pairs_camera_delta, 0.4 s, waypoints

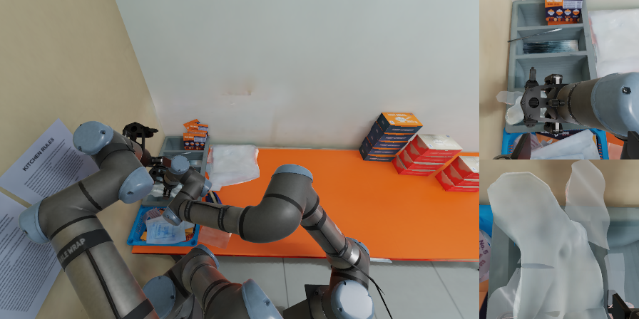R -372 152 1019, -44 43 79, 7 -86 50, 74. L -307 26 729, 4 24 97, 100 2 -4, 88. Camera 975, 0 -66 -75

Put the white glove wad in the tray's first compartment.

R: position x=-2 y=+14 z=+16 rotation rx=+4.3 ry=+0.6 rz=-1.2 grip=-36
